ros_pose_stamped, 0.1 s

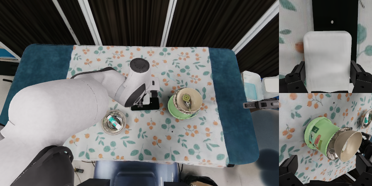R 442 -433 253, 10 70 -70, -28 70 66, 85. L 522 0 54, -2 -1 -100, -100 -5 2, 60. Camera 251 -2 828, 36 1 -93, 4 -100 1
right_pose: {position: {x: 0.4420, y: -0.4326, z: 0.2534}, orientation: {x: -0.111, y: 0.916, z: 0.370, w: 0.102}}
right_gripper: {position: 0.0849}
left_pose: {position: {x: 0.5220, y: 0.0004, z: 0.0545}, orientation: {x: 0.726, y: -0.688, z: -0.003, w: 0.012}}
left_gripper: {position: 0.0600}

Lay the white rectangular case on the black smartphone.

right_pose: {position: {x: 0.4420, y: -0.4326, z: 0.2534}, orientation: {x: -0.111, y: 0.916, z: 0.371, w: 0.102}}
right_gripper: {position: 0.0850}
left_pose: {position: {x: 0.5122, y: -0.0160, z: 0.0625}, orientation: {x: 0.732, y: -0.681, z: -0.001, w: 0.002}}
left_gripper: {position: 0.0199}
